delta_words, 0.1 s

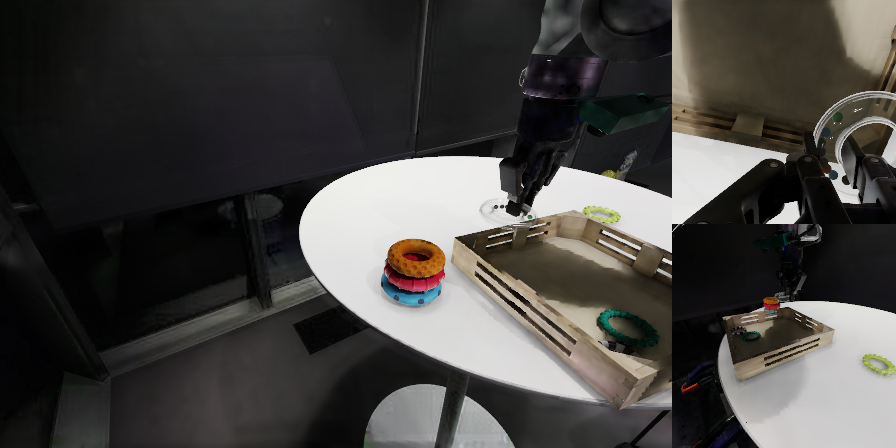R 290 240 475, -4 100 2, -86 -3 -51, 23. Camera 360, -2 48 88, 100 4 0

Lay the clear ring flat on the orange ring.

R left 39 up 5 tipright 1 close 23
